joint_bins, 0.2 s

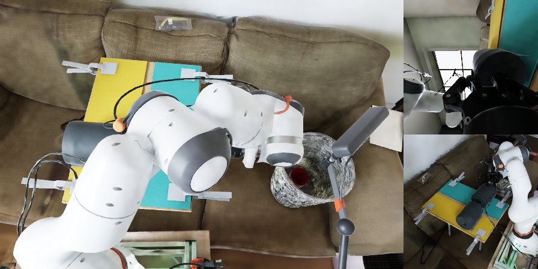R joints -35 46 -27 -101 52 49 104, 350 -209 638, 8 100 2, -3 3 -100, 46. Camera 3 -204 1413, 43 -6 -90, -1 -100 6

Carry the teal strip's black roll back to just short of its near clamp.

128 129 128 128 128 129 127 19
